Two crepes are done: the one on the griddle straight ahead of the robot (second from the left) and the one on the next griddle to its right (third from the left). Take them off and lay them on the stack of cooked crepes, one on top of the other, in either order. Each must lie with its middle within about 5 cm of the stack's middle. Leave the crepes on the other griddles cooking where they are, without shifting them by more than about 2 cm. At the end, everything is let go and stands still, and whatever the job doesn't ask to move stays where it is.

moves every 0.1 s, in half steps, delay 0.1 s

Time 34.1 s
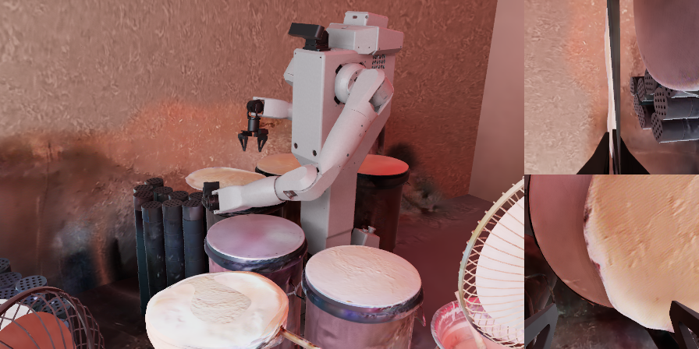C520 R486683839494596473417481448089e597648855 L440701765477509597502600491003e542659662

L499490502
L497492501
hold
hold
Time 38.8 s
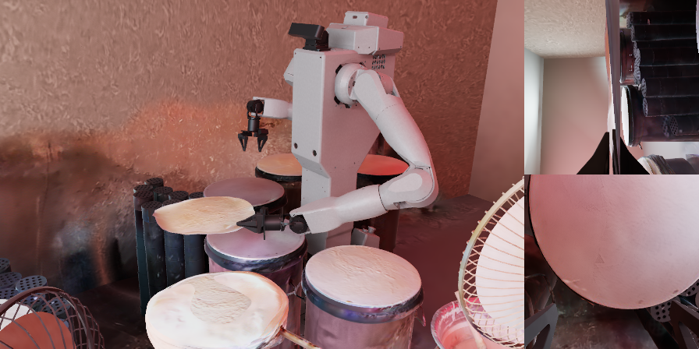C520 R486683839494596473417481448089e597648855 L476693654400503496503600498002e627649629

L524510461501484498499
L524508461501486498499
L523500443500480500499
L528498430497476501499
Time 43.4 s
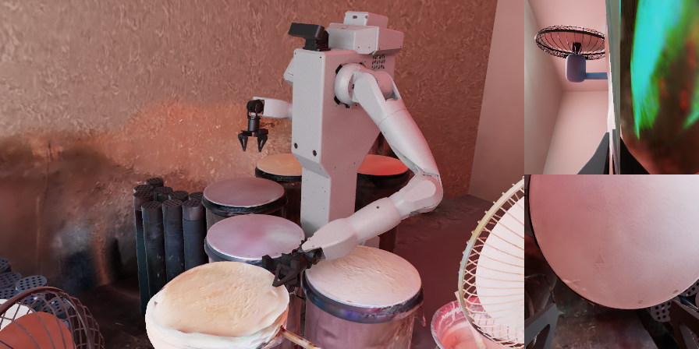C520 R486683839494596473417481448089e597648855 L507705574446504416502600503004e634659643

L502484501517500490519
L506482494522500486511
L519482493520500485510e527464475
L522484500518500488505e527468482
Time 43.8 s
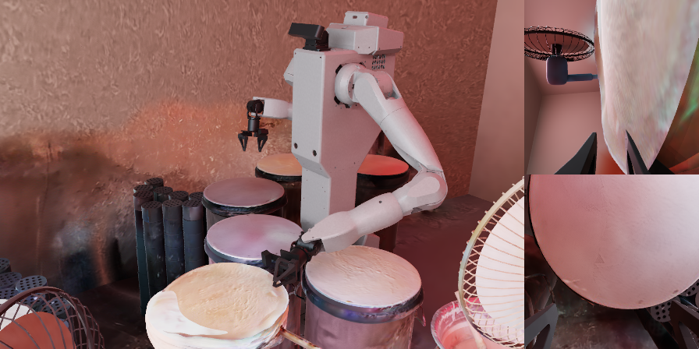C520 R486683839494596473417481448089e597648855 L508704575447519418510598516023e637656640

L533490515509500494500
L544506527
L555512532
L557510533
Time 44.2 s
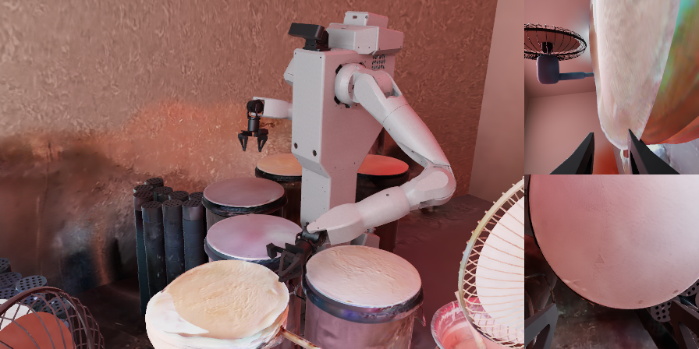C520 R486683839494596473417481448089e597648855 L514702579447526419514597522026e644651639

L558488532501498498510e555482522
L560476533501498498510e559476520
L553448533501500498515
L545430533501502496510
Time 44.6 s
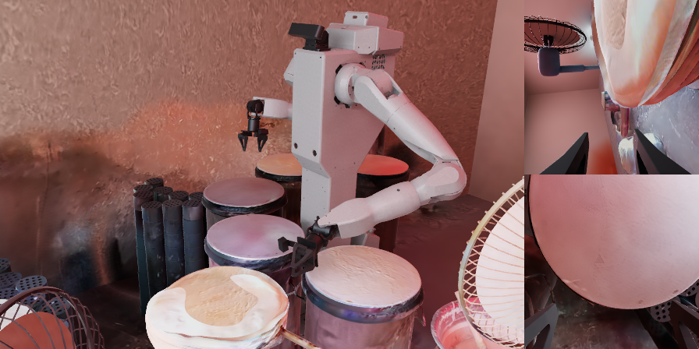C520 R486683839494596473417481448089e597648855 L523697583448525418512597522037e652647642

L533416520499502497515
L520412509498500499510e533450486
L510452507501500498506e518478498
L506492509
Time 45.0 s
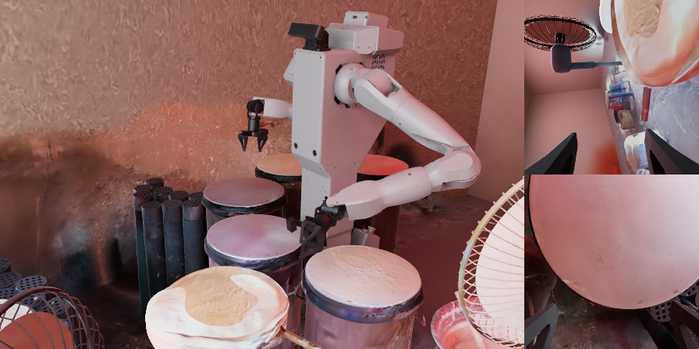C520 R486683839494596473417481448089e597648855 L528679586448523418512597520053e660637639

L508520510505500496500
L505514503
L503504499
L503504499
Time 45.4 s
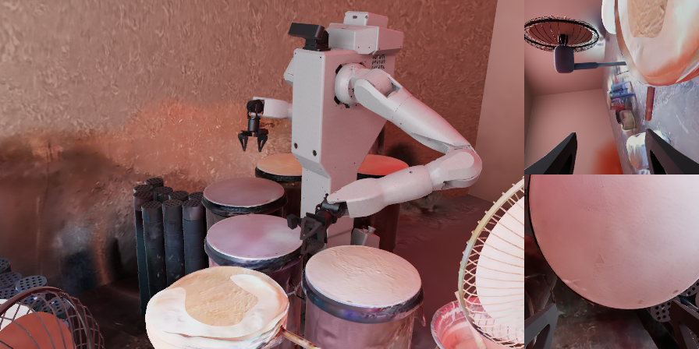C520 R486683839494596473417481448089e597648855 L528679587447524418513597520053e661636639

hold
hold
hold
hold
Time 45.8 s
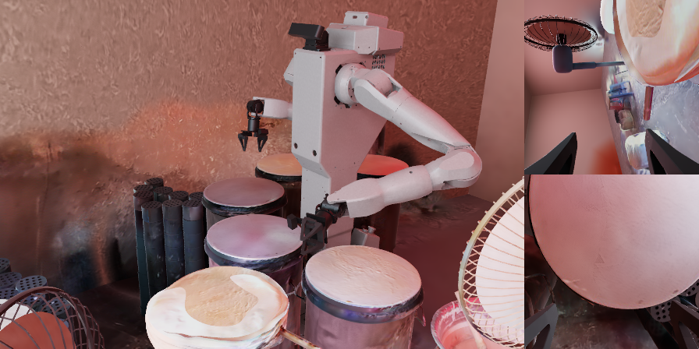C520 R486683839494596473417481448089e597648855 L529680587448525419513597521053e661636639

hold
hold
hold
hold
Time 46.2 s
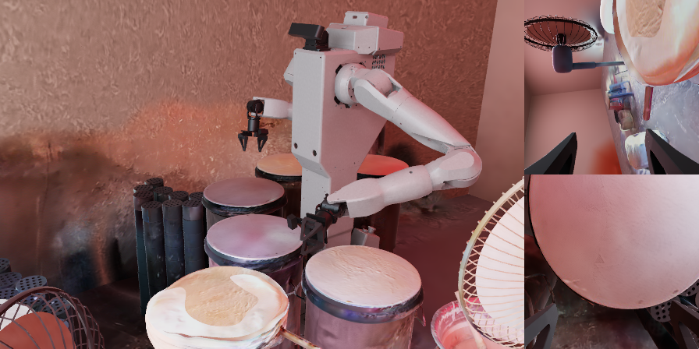C520 R486683839494596473417481448089e597648855 L529680587448525419513597521053e661636639

hold
hold
hold
hold
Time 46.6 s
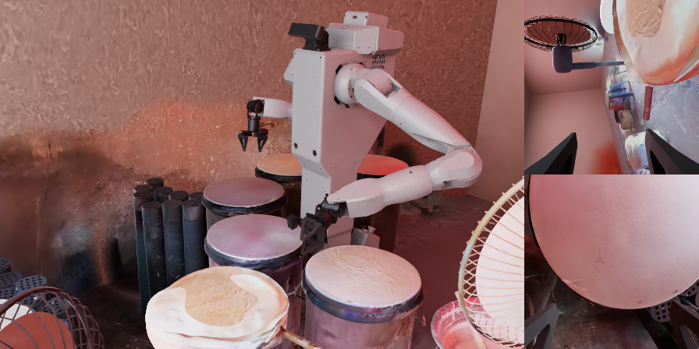C520 R486683839494596473417481448089e597648855 L529680587448525419513597521053e661636639

done
